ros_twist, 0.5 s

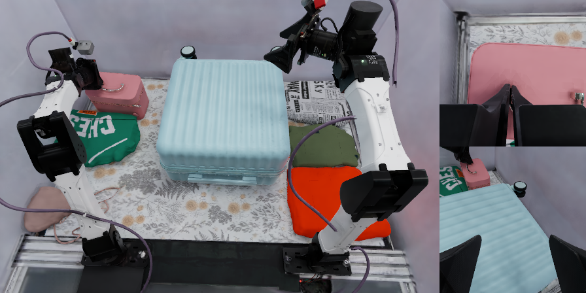R 464 -137 433, 51 85 -11, 86 -50 15, 86. L 584 463 160, 84 -2 -54, -1 -100 2, 5. Camera -97 -3 847, 51 0 -86, 3 -100 1

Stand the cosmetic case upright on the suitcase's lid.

right_twist: {linear: {x: 0.000, y: 0.000, z: 0.000}, angular: {x: 0.00, y: 0.00, z: 0.00}}
right_gripper: {position: 0.087}
left_twist: {linear: {x: -0.030, y: -0.008, z: 0.030}, angular: {x: -0.03, y: 0.15, z: 0.01}}
left_gripper: {position: 0.000}
